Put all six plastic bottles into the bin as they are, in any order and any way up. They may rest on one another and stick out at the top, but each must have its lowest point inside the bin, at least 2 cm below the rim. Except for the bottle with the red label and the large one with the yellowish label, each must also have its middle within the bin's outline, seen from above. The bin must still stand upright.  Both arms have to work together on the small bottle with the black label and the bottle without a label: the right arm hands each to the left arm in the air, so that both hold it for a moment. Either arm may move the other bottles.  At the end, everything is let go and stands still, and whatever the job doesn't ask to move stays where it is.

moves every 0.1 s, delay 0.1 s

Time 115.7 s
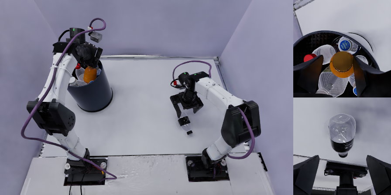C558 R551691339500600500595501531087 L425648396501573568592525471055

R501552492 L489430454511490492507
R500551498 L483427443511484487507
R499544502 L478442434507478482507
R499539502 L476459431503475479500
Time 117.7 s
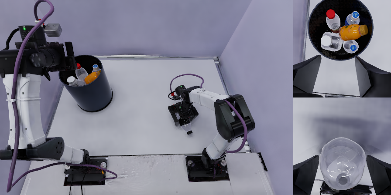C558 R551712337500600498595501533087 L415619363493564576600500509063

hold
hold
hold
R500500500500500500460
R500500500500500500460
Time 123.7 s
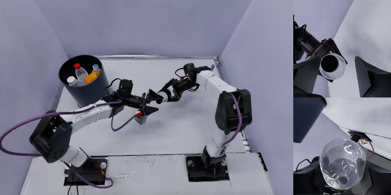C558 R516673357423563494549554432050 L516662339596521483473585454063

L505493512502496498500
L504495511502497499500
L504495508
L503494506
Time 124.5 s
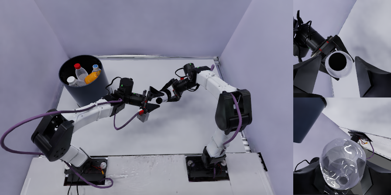C558 R516673357423563494549554432050 L517660343597520487476586455063

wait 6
L499501499499500500460
L499501499499500500460
L499501499499500500460
L500500499500500500471
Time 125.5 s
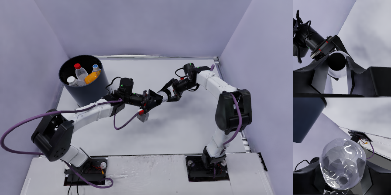C558 R516673357423563494549555432050 L517660342597520487476586455029

L500501499500500500472
L500500499500500500472
hold
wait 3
R500501500500500500538
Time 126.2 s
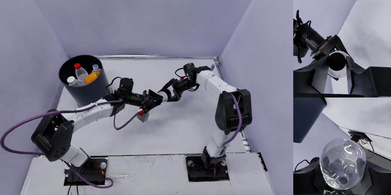C558 R516673357423563494549555432050 L517660342597520487476586455029

R501501500500500500538
R501501500500500500535
hold
hold
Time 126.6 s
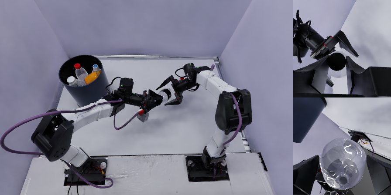C558 R516673357423563494550555432087 L517660342597520487476586455029

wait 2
R509493500501502501500
R518485501503503501500
R531474500505506502500
R541464498507507502500
R548456492512506501500
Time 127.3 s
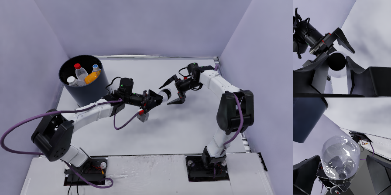C558 R520672358423563497548555431087 L517660342597520487476586455029

R551455486516505499500
R554463481526500490500 L494494509500495500490
R557471477535496482500 L488488519499491499490
R555485479540491471500 L477476534499482499490
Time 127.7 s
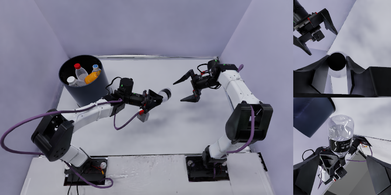C558 R539659356425565516544566439087 L517660343597520488477586454029

R554498482541488464500 L466464547499475497490
R554509487538487458500 L454452555500468496490
R557515493536487454500 L448444557499465494490
R562510499535489451500 L442439555499463492490
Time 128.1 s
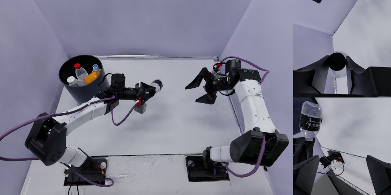C558 R551654350441572535565569468087 L509655353598519506486585449029

R566503504535489448500 L438437553498462491490
R565495505532491449500 L432439546498462489490
R564491506528493450500 L428439542498462488490
R555491506522496458500 L423440533498462486490
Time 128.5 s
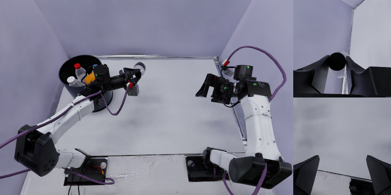C558 R568655347473577557594535497087 L489638370589511544515585449029

R546491507517498466500 L421439528498462484490
R533494509511500477500 L417441519499462482490
R522496510507501486500 L414443513499462480490
R514498510505502492500 L409454506496460478490
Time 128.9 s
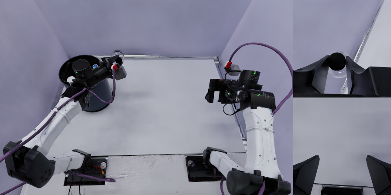C558 R579653346492573568600506505087 L466623378568502573543580458029

R510499509504502495500 L405462501494459476490
R508499509504502497500 L410479496492460475490
R507499509504502497500 L415493493490462475490
R506499508503502498500 L434502492491469479490
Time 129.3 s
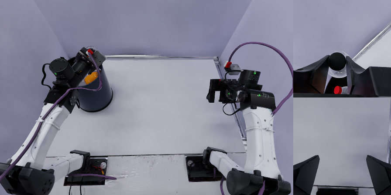C558 R580653346495573568600502505087 L440614378535496593571566476029

R504499506503501499500 L448508493491476482490
R502499504 L468506496494484488490
L481503497497490493490
L490498498499495497490
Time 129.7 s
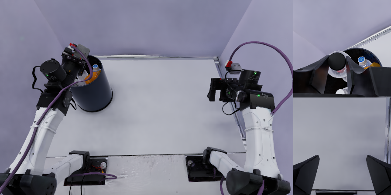C558 R582652348497571570600500504087 L426616376513500599584553489029

L494495499501497498490
L495494499
L495493499
L495493499
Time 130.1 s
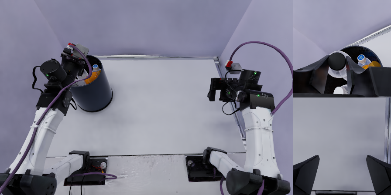C558 R582652349497571571600500504087 L425617376511501599586551490029

L496493499
L498494499
L499494500
L500495500
